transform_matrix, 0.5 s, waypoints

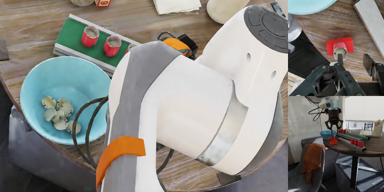R 507 -274 91, 1 -1 -100, 52 -85 1, 42. Camera 298 0 711, 40 -34 -85, -14 -94 31
matrix: 0.853 0.522 0.005 0.507 0.522 -0.853 -0.006 -0.274 0.001 0.008 -1.000 0.091; gripper: 0.042

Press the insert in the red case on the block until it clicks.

matrix: 0.847 0.531 -0.001 0.511 0.531 -0.847 -0.006 -0.278 -0.004 0.005 -1.000 0.091; gripper: 0.041
